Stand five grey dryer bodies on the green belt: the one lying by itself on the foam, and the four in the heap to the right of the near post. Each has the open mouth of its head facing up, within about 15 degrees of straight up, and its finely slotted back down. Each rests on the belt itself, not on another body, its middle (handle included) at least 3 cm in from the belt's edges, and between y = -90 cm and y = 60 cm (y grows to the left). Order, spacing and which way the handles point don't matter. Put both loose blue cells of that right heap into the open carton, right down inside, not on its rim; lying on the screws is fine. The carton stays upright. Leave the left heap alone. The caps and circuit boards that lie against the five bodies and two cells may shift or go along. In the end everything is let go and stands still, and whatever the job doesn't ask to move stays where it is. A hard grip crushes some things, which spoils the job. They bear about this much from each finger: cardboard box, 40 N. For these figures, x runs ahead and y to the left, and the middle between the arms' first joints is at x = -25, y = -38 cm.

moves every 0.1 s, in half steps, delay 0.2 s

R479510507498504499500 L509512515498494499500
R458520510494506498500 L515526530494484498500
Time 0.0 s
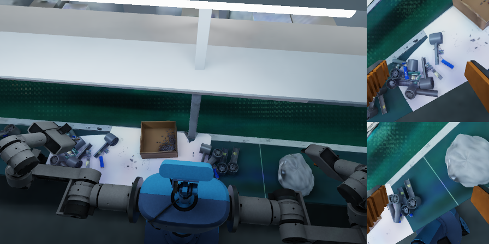C557 R629705342501584554570538440068 L384702367510582556575530442069

R438530514481524492500 L519542538487458494500
R421540519472542488500 L521554545481434492500
R415548520469550475500 L521562545481426498500
R415554520465556467500 L522566543484422500500
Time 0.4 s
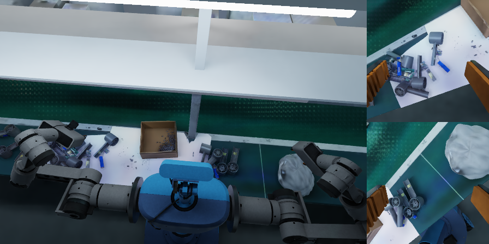C557 R616710346514589543557528423068 L388711375498587550591522466069

R410564523473546460500 L522574543491424505500
R406574525480538458500 L524584544497426510500
R409584522489524466500 L525596548505430509500
R411590521495512471500 L525608548510436510500
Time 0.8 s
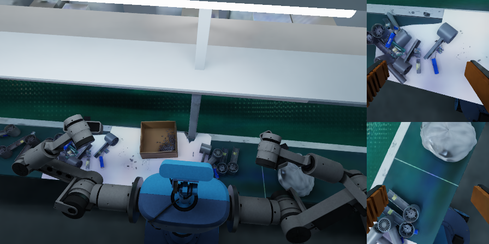C557 R596724352548587514526501403068 L393727384470589534595523523069

R421600519499506482500 L525612546514446508500
R425608517502502491500 L525614546519454505500
R434610516503500500500 L523616541518462499500
R442614512502500504500 L523620539519468495500
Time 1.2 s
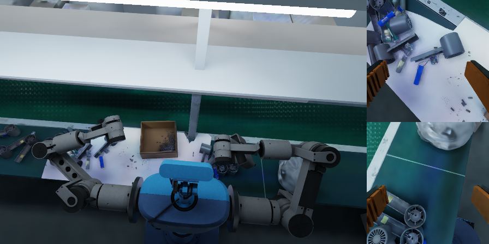C557 R578745357560579510519499402068 L398751395453584527574521564069

R451614510501500506500 L519616531513476493500
R459612506499500504500 L516610528509486495500
R472586503 L509584520504492498500
R480562499 L507560513
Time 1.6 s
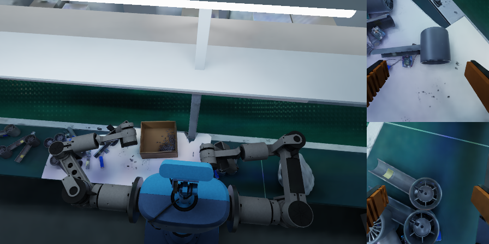C557 R566770361557581512519502402068 L403776402452583528561509578069

R492530501 L502528507
R500508497 L500506500
R504498498
R504498498
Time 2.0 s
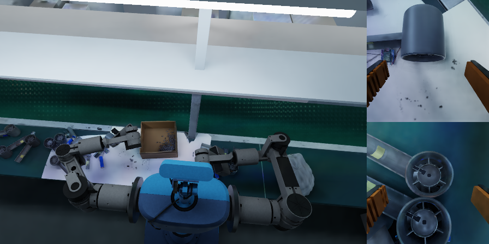C557 R563778361557582512519501402068 L404783404452583527561510579069

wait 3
R514512501499500502500 L487514500504500501500
R526524503500498503500 L477526500505500504500
R532540505 L468544505
R533552506 L467556512502500501500
R526544503 L475544508
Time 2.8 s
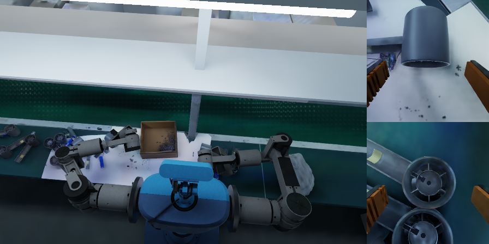C557 R568783362556582513520502402068 L400788405450582529561509579069

R517530501 L485528506
R507514501499500502495 L493514502500500500495
R501504498499500502495 L497504500500500500495
R501502498500500500491 L500500500500500500491
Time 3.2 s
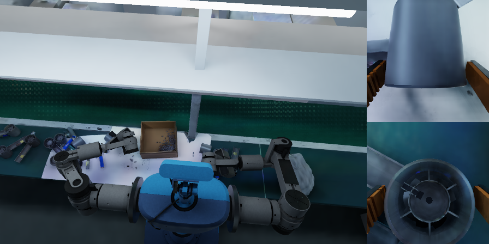C557 R572790362556582512519501402065 L396795406450581530561508579066

R500500500500500500491 L500500500502498501491
R500500500500500500491 L500500500502498501491
R500500500500500500495 L500500500500500500495
R500500500500500500495 L500500500500500500495
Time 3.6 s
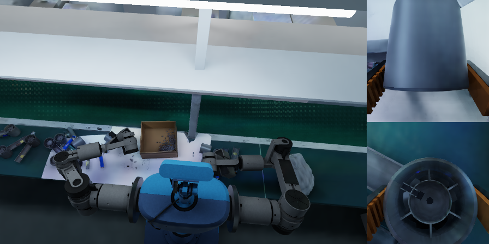C557 R572790362556582512520501402060 L396795406450581530561508579060

R500500500500500500495 L500500500500500500495
R500500500500500500505 L500500500500500500505
R500480500 L500478500
R497460500 L500458500500498497500
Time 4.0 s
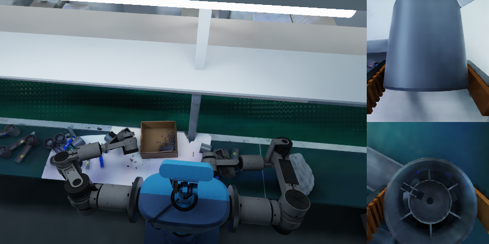C557 R572790362556582512520501402060 L396795406450581530561508579060

R499430504 L498454509498478470500
R502406504 L496454515495460442500
R517436552497498510500 L496462530495452429500
R533474600494496521500 L499472543495446427500
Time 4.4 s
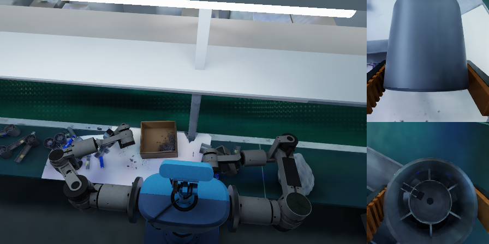C557 R572776362556582512520500402060 L396787407465591521549499587060

R541502609498498519500 L503482551497444426500
R541518609501496511500 L507486559500444426500
R538526607503492505500 L509490566505444427500
R535528607505490504500 L507494575509440428500
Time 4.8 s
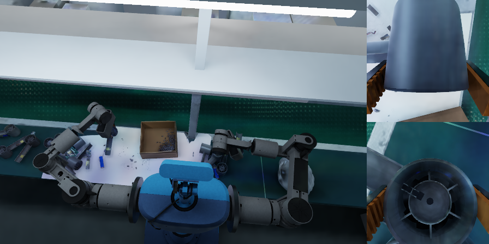C557 R579774385545589512525501403060 L397782418514598514503486599060

R536530606504490498500 L509498576510440429500
R538530607505490494500 L510498577514440432500
R535530607504486488500 L515502594517442437500
R538530607504486485500 L519508607519446441500
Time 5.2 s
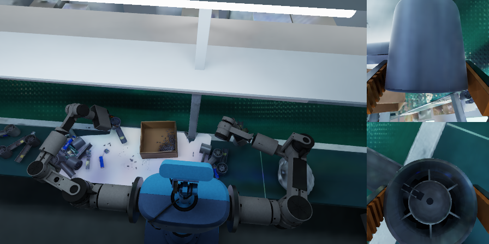C557 R589781412545587520535503406060 L401781438554573542447491584060

R532528595503490487500 L522516610512468466500
R527524585502492488500 L524524608502490488500
R518514558501496493500 L525518581
R507508533 L517514552
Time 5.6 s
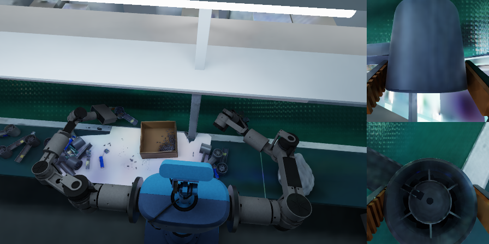C557 R596786431552582524542501409060 L404784462558557558429499571060

R500504516 L510506523
L505500504
hold
hold
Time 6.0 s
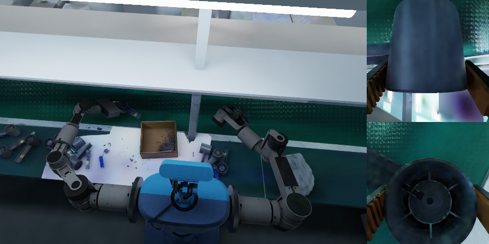C557 R597787435552582525542500409060 L406785466558557558430499571060

hold
R500510500 L494512498
R500520500 L489522494
R500522500 L495522496
R500518500 L501520498
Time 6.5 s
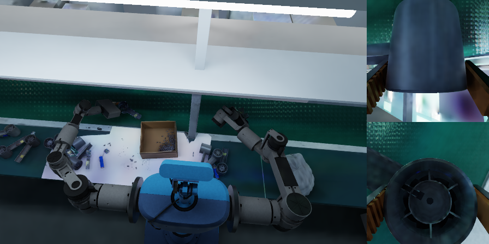C557 R597789434552582525543500410060 L405788466559557558430500571060

R500510500500500500514 L503512500500500500514
R500502500500500500508 L500502500500500500509
hold
hold
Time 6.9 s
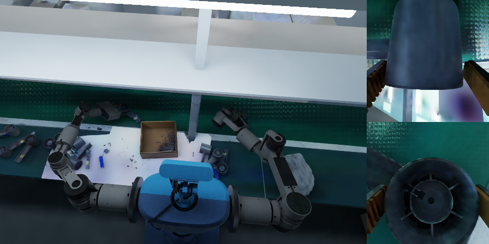C557 R597791435552581525543500410067 L405791465558557558430500571068

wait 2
R494490495 L487486487
R488478493 L474474474
R476466491 L493458448501510498500
R473456489 L516446426504522495500
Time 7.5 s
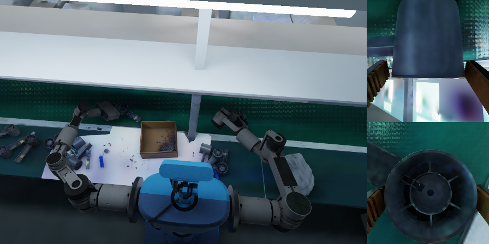C557 R595790434552582525543500410067 L402788463559557558430500571068

R464462469499504502500 L551452420503532492500
R457472448499506502500 L585462419502538491500
R450488437498512506500 L598466422502536491500
R450498432497520510500 L599470423503534492500
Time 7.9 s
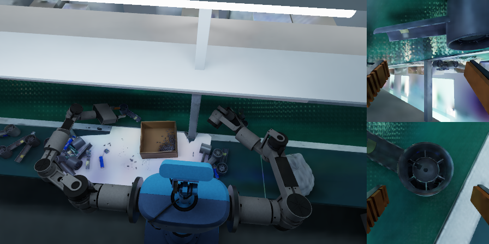C557 R586782425552583522539500408067 L416777443575552541451501587068

R448498430496522512500 L603472426502532494500
R450496435497522513500 L607472427501530496500
R447490435499520514500 L607472427502530497500
R443488434499520514500 L605474425502530497500
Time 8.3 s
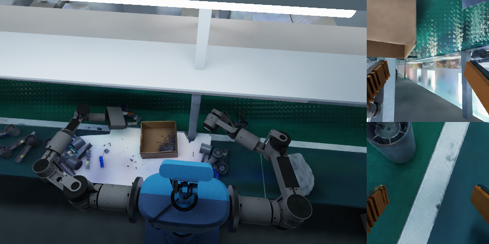C557 R576782412547587513524501403067 L436772429584548525471501596068

R445484438500522516500 L604476427502530497500
R445480438501522518500 L603476429501530498500
R443480440498524519500 L604474427501530498500
R441480443497528520500 L607474427502530497500
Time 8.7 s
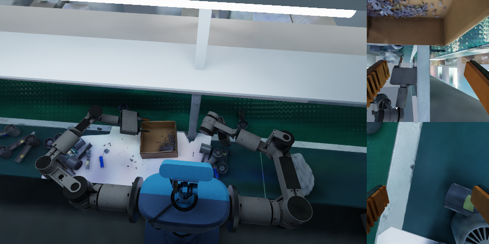C557 R563778397537593506506504400067 L459766413589546506493500600068

R449486449498522516500 L602476430501526498500
R458492456497514510500 L595476435503522500500
R470498471498508506500 L573482451503512500500
R479504478 L549486465500504500500
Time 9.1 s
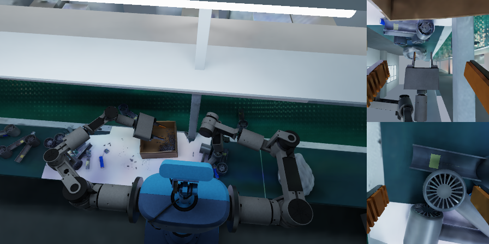C557 R552775385526597497488501401067 L483760396588545488514499599068

R489502488 L521492483
R497500498 L504498498
hold
hold
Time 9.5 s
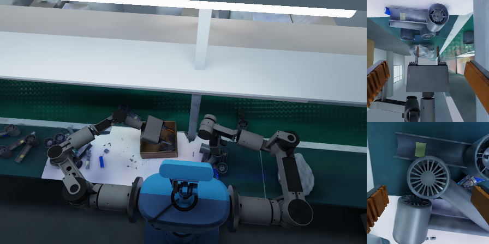C557 R550775383525597497487500401067 L488759393588545487515499599068

R504518501497496498500
R509536502494492495500
R508552499495494496500
R511564499
R510552497
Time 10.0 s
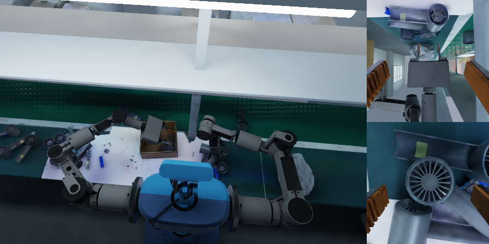C557 R551782384528596496490498400067 L487759393588545487515499599068

R508534496
R504518498500500500495
R502504501500500500495
R500500500500500500491
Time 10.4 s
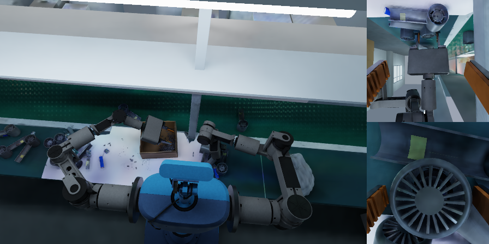C557 R552790383528596496491498400064 L487759393588545487515499599068

R500500500500500500491
R500500500500500500491
R500500500500500500495
R500500500500500500495
